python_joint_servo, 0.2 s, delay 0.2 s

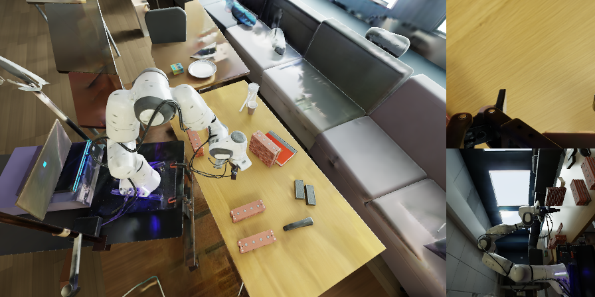R joints 13 24 -10 -136 7 160 11, 501 19 117, -1 -1 -100, 26 97 -2, 89. Camera 379 -481 1173, 6 53 -84, 100 -10 1
arm.servo_j([0.233, 0.420, -0.173, -2.374, 0.122, 2.786, 0.197])
arm.gripper.move(0.089)

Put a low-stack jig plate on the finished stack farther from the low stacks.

arm.servo_j([0.415, 0.401, -0.201, -2.422, 0.183, 2.806, 0.567])
